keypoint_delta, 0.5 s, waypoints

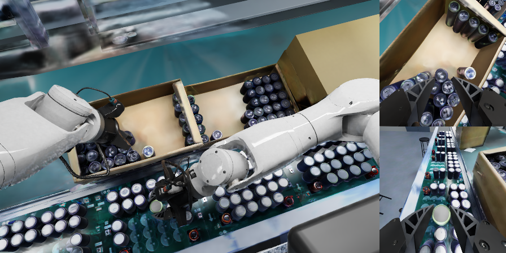R -93 688 110, -69 68 -22, -30 0 95, 35. L -191 624 296, 18 93 31, 79 5 -60, 48. Camera 834, 0 89 46, 100 0 0

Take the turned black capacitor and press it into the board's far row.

R499506497490501534511501468 L507505502480506502491497500
